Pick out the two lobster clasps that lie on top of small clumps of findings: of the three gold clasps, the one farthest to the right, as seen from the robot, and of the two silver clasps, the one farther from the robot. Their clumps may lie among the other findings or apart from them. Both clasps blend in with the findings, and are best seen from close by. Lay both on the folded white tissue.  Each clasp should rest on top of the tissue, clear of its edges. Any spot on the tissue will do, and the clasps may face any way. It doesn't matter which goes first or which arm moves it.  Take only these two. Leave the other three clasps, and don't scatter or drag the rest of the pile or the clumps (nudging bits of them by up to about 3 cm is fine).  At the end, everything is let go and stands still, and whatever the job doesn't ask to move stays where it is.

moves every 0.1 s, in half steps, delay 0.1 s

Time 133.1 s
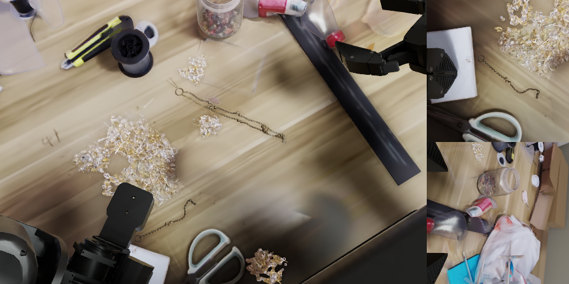C575 R557665343443562554569500572108e615647233 L470692245500600501591500459000e408600201

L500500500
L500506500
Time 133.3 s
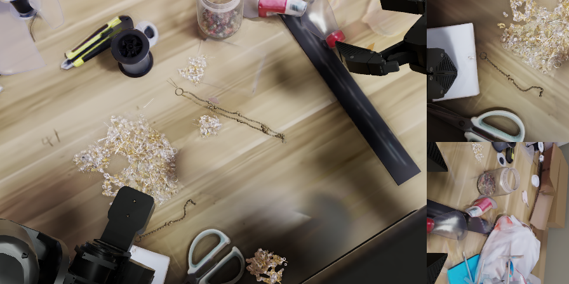C575 R557665343443562554569500572108e615647233 L470692245500600501591500459000e408601201

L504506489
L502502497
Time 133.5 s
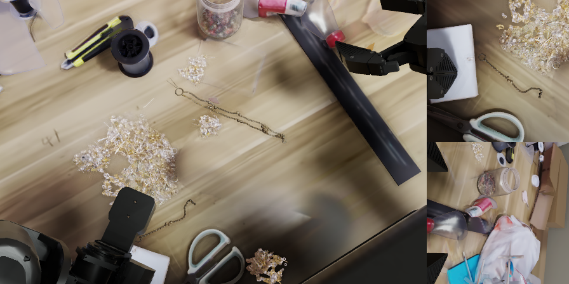C575 R557665343443562554569500572108e615647233 L471693245500600501591501459000e408601200

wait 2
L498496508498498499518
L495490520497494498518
